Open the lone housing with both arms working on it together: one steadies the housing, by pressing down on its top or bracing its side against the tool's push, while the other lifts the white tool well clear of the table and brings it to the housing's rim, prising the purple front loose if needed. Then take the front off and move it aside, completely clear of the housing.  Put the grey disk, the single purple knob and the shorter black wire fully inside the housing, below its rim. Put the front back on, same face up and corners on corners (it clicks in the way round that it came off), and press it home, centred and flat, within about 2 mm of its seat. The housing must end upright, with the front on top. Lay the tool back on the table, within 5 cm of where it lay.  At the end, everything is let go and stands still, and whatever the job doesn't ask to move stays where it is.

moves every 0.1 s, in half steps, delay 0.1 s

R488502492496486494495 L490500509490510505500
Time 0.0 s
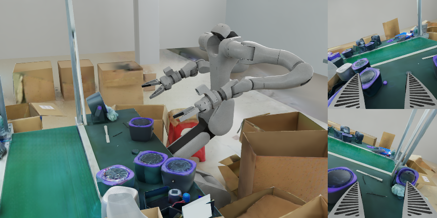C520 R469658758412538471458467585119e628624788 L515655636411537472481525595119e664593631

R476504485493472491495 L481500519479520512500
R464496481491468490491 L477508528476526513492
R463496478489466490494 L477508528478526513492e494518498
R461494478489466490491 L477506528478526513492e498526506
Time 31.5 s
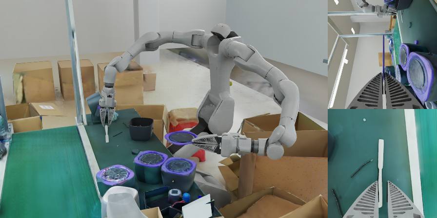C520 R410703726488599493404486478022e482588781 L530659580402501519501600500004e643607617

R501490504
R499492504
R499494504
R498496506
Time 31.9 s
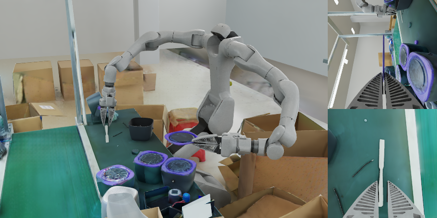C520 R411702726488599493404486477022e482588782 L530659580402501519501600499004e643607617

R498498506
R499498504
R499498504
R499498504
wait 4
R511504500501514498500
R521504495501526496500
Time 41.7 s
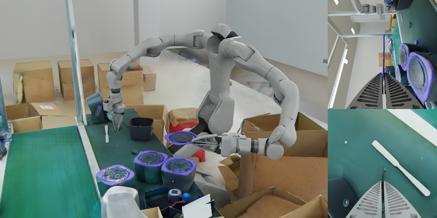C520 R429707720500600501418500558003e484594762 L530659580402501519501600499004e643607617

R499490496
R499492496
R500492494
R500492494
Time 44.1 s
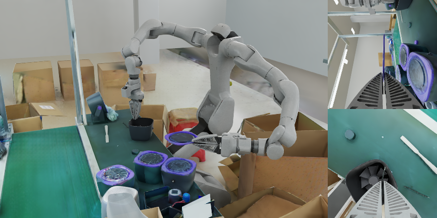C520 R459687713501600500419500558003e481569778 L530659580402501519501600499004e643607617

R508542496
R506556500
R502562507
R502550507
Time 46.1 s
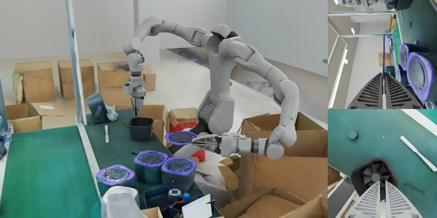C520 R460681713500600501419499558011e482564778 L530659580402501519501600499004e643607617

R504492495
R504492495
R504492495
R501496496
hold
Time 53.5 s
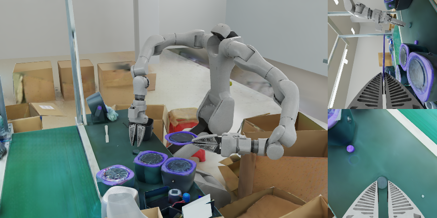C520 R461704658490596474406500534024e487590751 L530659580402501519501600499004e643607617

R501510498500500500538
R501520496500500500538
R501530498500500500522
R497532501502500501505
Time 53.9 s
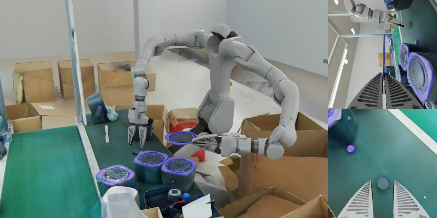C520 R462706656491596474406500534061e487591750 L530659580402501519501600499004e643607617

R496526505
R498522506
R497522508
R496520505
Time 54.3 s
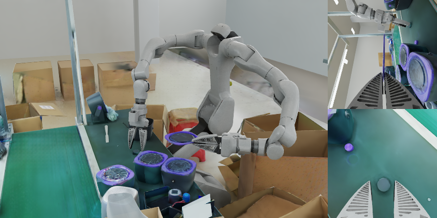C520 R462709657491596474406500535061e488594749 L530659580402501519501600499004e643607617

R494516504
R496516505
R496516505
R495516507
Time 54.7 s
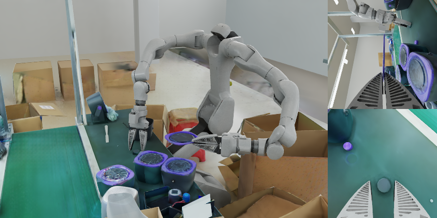C520 R462711656491596474406500535061e489595748 L530659580402501519501600499004e643607617

R494514506
R494512504499500502483
R494508504499500502483
R495508509502500501491
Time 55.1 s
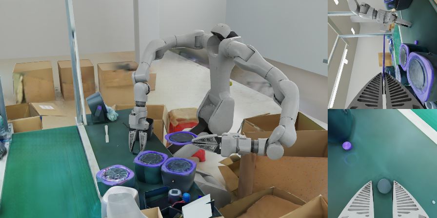C520 R462712656491596474406500535043e489596748 L530659580402501519501600499004e643607617

R493506508
R495508509
R498506506
R499504504500500500482
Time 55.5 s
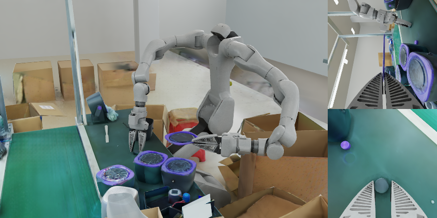C520 R462713657491596474406500535043e489596748 L530659580402501519501600499004e643607617

R499502502500500500482
R499500502500500500490
R499500502500500500491
R500500500500500500491
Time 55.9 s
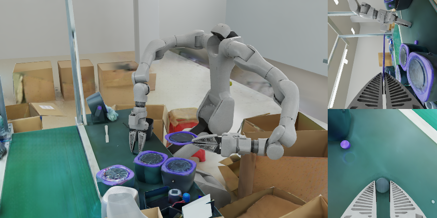C520 R462713657491596474406500535036e489596749 L530659580402501519501600499004e643607617

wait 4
R500492500
R499484502
R500454500
R497426497
R496442492
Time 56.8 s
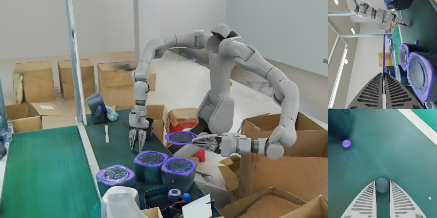C520 R462707658491596475406500534036e488593750 L530659580402501519501600499004e643607617

R496474494
R502490494
R502490494
R502490494
R500492494
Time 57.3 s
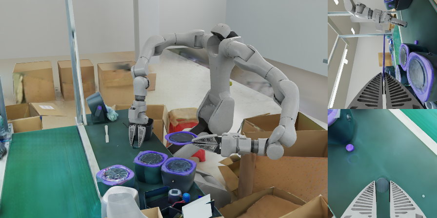C520 R461704658490596475406500534036e487590750 L530659580402501519501600499004e643607617

R500494494
R501496496
R503498497
hold
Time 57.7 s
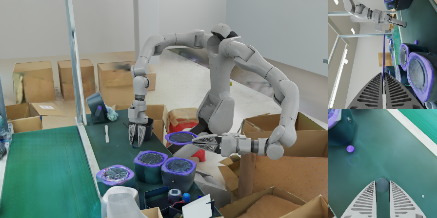C520 R461704657491596475406500535036e486589752 L530659580402501519501600499004e643607617

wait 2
R502468530
R506438561
R497422580
R496420582
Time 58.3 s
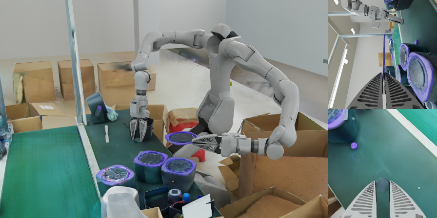C520 R464692669491596475406500534036e483582763 L530659580402501519501600499004e643607617

R496438577
R496456571e493484580
R499470563e497498567
R501490568
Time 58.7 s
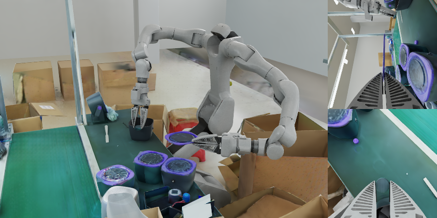C520 R464684680491596474406500534036e481577776 L530659580402501519501600499004e643607617

R503502575
R497500563
R496504564
R497504573
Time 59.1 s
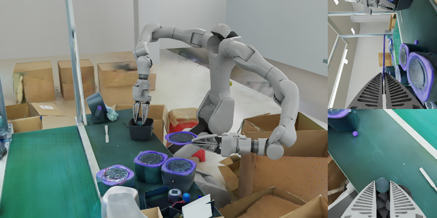C520 R465683694491596474406500534036e482577790 L530659580402501519501600499004e643607617

R498504565
R500506566e516516561
R503510573e523522568
R506514561
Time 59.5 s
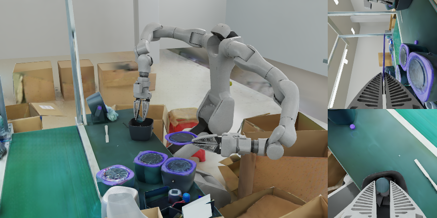C520 R465684705490596474406500534036e484578799 L530659580402501519501600499004e643607617

R504530537
R502548524
R505560515
R507562509
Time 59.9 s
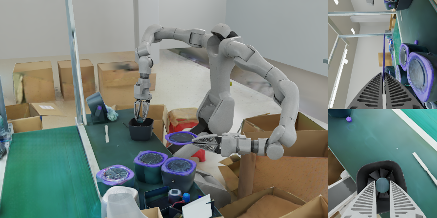C520 R465690710490596474406499534036e487582805 L530659580402501519501600499004e643607617

R504550506
R505540504
R503524503500500500514
R505514504500500500514
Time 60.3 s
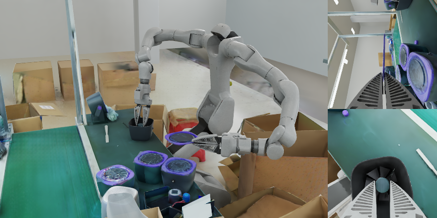C520 R465696710490596474406500535038e487585805 L530659580402501519501600499004e643607617

R505510504500498500511
R502510507
R504508506
R504508506
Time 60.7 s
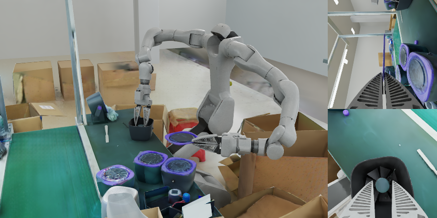C520 R465697710490596474406500534047e487586805 L530659580402501519501600499004e643607617

R501506503
R499496502
R499484502
R500454500
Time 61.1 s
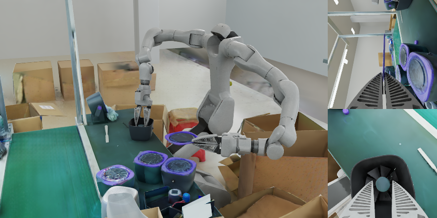C520 R466697711490596474406500534047e487585806 L530659580402501519501600499004e643607617

R500428500
R492410497e499472502
R492406497e499470502
R497446503
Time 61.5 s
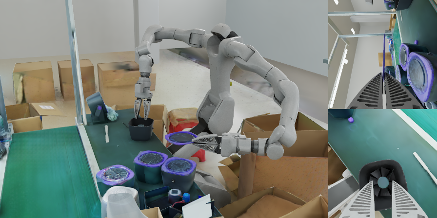C520 R466682711491596474406500534047e487581807 L530659580402501519501600499004e643607617

R496476501
R498490499
R499492497
R499494497
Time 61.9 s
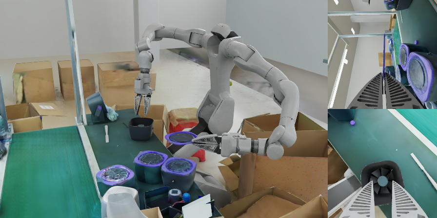C520 R466679711491596474406500534047e487579807 L530659580402501519501600499004e643607617

R499494497
R499494497
R498496499
hold
hold
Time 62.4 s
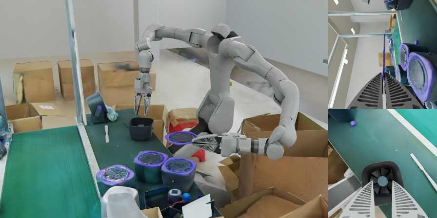C520 R466679711490596474406500534047e487579805 L530659580402501519501600499004e643607617

hold
R504504470498496499500
R508508441496490501500
R512514426493486502500
R508514454496492501500
R511514453496492499500
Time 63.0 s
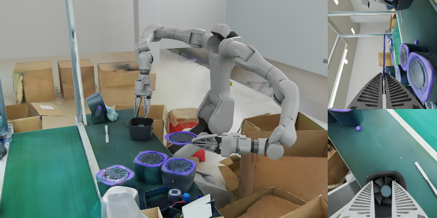C520 R467680700492595471404500528047e484580799 L530659580402501519501600499004e643607617

R510514438494488500500
R512516424492486499500
R510512455496492501500
R511512453496492501500
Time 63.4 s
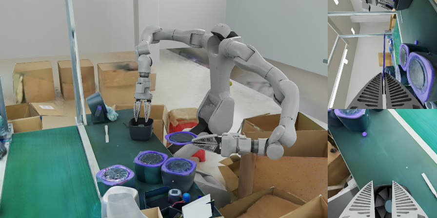C520 R468682689494594466402501520047e483582792 L530659580402501519501600499004e643607617

R511516438494490500500
R514520424492486499500e495536454
R511514453496492501500e497530471
R515526463498492499500
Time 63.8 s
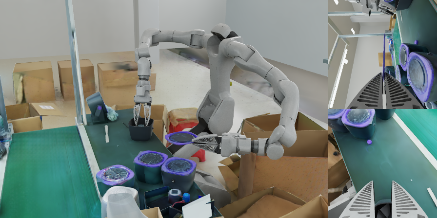C520 R469683677495592462401501514047e482585785 L530659580402501519501600499004e643607617

R515528446496490499500
R516528427494488500500
R512518453496492499500
R512520455496492499500
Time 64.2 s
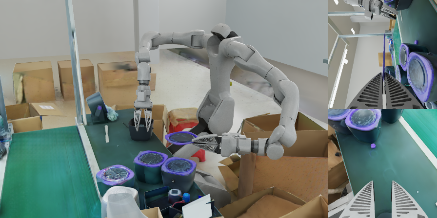C520 R471687667498591459400501507047e482590777 L530659580402501519501600499004e643607617

R510526442494490500500e506534460
R517532430494490500500e509540452
R517526457496494499500
R516522457496492499500
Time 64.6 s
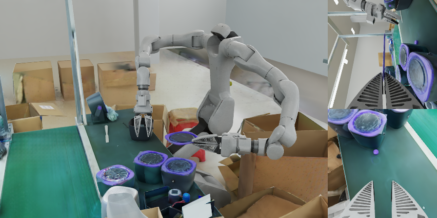C520 R472691657500590456400501502047e483594770 L530659580402501519501600499004e643607617

R511524440494490500500
R515532429494488500500
R514526460498492499500
R514524460497492501500
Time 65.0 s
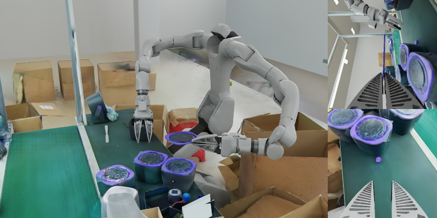C520 R474694645503588453400501496047e485598762 L530659580402501519501600499004e643607617

R513530445496490501500e520534456
R516534438494488500500e526538450
R517524457496492499500
R515520465498494499500
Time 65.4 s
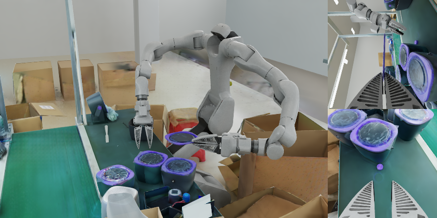C520 R475698635505587450401500490047e488601754 L530659580402501519501600499004e643607617

R510522467498494499500
R511522470497494501500
R511520476497494501500
R511518483
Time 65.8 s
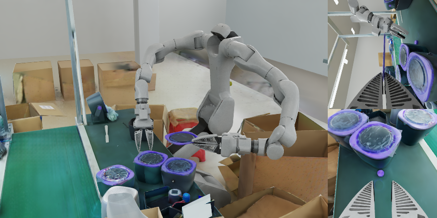C520 R476700629507586449401499486047e491603749 L530659580402501519501600499004e643607617

R507514486
R506514489500496500500
R507514492
R507514492
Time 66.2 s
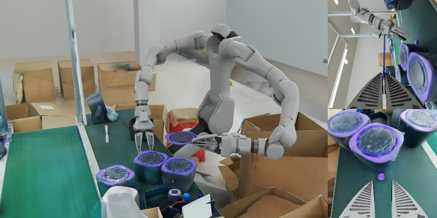C520 R476701626507585448401499485047e493604746 L530659580402501519501600499004e643607617

R507514492500496500500
R505514493
R504512495
R506510500
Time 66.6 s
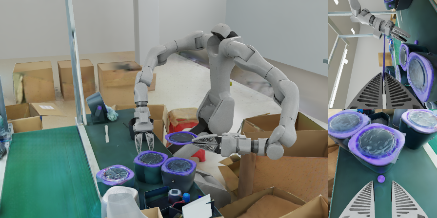C520 R476702624508585448401500484047e494605744 L530659580402501519501600499004e643607617

R506510502
R503510503
R503508503
R505508504
R503506503
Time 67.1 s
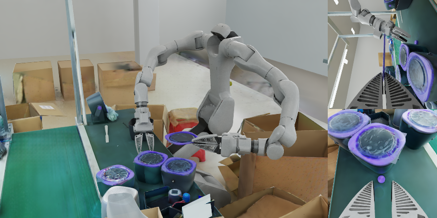C520 R477703624508585448401500483047e494605744 L530659580402501519501600499004e643607617

R501504503
hold
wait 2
R501518492
R504536482498500499500
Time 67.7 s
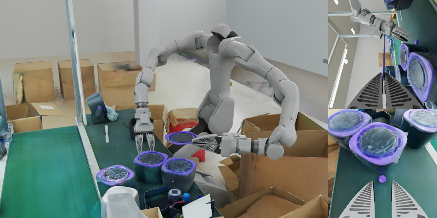C520 R476704624508585449401499483047e496607742 L530659580402501519501600499004e643607617

R511538476
R510534478
R509522482
R509516486
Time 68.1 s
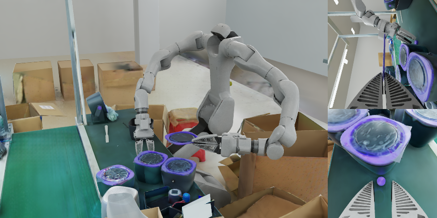C520 R477711620508585448401499483047e501611738 L530659580402501519501600499004e643607617

R506512489
R505510493
R504504495500500500482
R503502497500500500482
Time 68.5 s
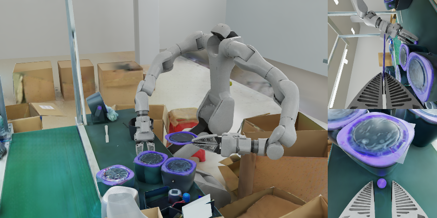C520 R478713619508585448401499483039e504612736 L530659580402501519501600499004e643607617

R503500499500500500475
R500500500500500500485
R501498498500500500491
R500498500500500500491
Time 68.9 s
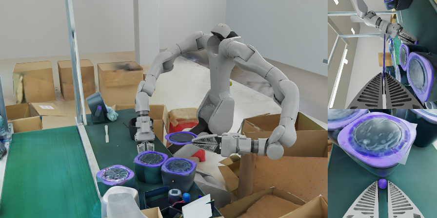C520 R478713619508585448401500483023e504613735 L530659580402501519501600499004e643607617

R500498500500500500491
hold
R497492501
R497486501
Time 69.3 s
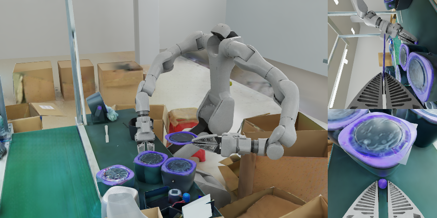C520 R479713619509585448401499483023e503612736 L530659580402501519501600499004e643607617

R495472507e481494517
R497458509e473488527
R494456521
R492446523
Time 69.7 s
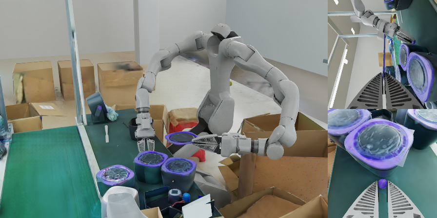C520 R479707621509585448402499483023e499610739 L530659580402501519501600499004e643607617

R492458512
R492480504
R498492499
R501492498
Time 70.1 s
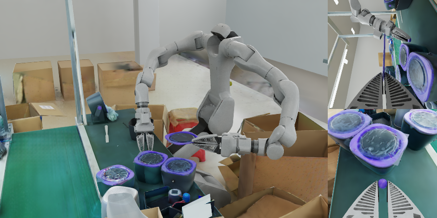C520 R478702623508585448402499483023e496608743 L530659580402501519501600499004e643607617

R499492496
R499492496
R501494498
R503496499
